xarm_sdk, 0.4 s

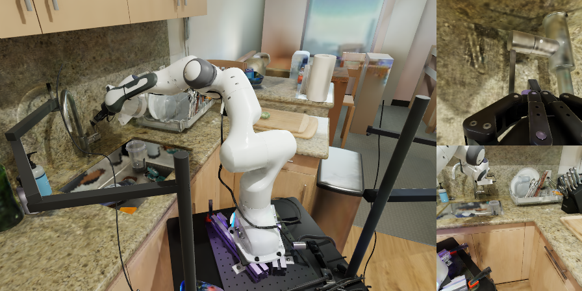R 632 597 308, 27 71 -65, -94 35 -1, 0. Camera -659 302 845, 85 -22 -49, -25 -97 1
arm.set_servo_cartesian([632.0, 596.6, 308.4, -179.6, 49.3, -110.3])
arm.set_gripper_position(0)

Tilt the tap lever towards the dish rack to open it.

arm.set_servo_cartesian([633.3, 598.9, 312.8, -180.7, 49.9, -110.3])
